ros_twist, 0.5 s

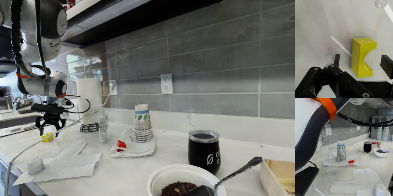R 281 615 28, -20 13 -97, -81 53 24, 68. Camera 130 -317 268, 70 71 -9, 71 -71 -6

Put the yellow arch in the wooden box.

twist: {linear: {x: 0.000, y: 0.000, z: -0.001}, angular: {x: 0.00, y: 0.00, z: 0.00}}
gripper: {position: 0.068}
